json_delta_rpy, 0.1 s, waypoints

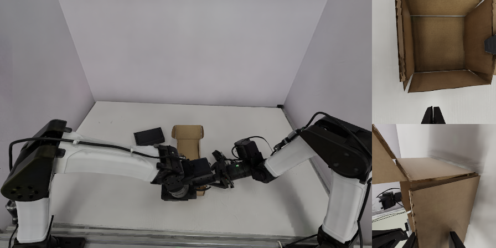R 236 -72 49, -4 90 -43, 1 -43 -90, 30. L 161 14 86, 37 -8 -93, 0 -100 9, 0. Camera -172 1 675, 75 1 -66, 2 -100 1

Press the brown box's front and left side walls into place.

{"right": {"position": {"x": -0.6, "y": -0.4, "z": 0.1}, "rotation": {"roll": -0.1, "pitch": 0.2, "yaw": -0.3}, "grip": 0.33}, "left": {"position": {"x": -0.3, "y": 14.0, "z": -10.0}, "rotation": {"roll": 6.0, "pitch": -2.5, "yaw": 1.8}}}
